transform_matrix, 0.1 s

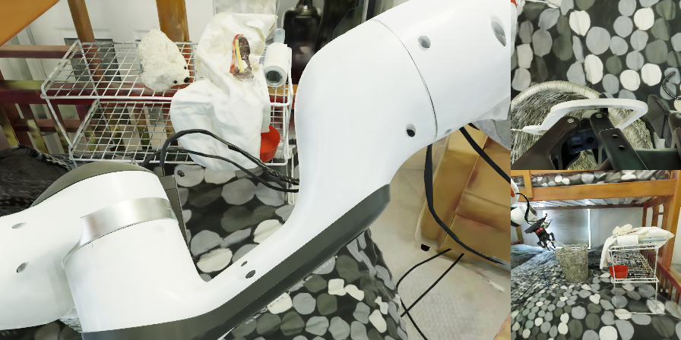R 491 402 299, 26 -59 -76, -73 39 -56, 40. Camera 126 575 807, 56 -53 -64, -69 -73 0
matrix: -0.630 -0.731 0.261 0.491 -0.702 0.393 -0.594 0.402 0.332 -0.558 -0.761 0.299; gripper: 0.040

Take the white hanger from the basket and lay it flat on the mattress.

matrix: -0.639 -0.725 0.259 0.491 -0.698 0.405 -0.590 0.406 0.323 -0.558 -0.765 0.293; gripper: 0.000
